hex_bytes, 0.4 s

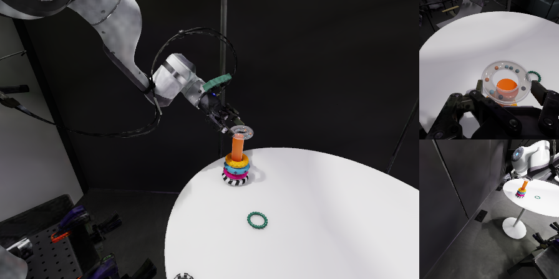R 95 317 648, 71 56 -43, -52 1 -85, 80. Camera 528, -1 48 88, 100 1 0

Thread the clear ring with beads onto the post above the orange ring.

7FF7FE7FF8008008004CA
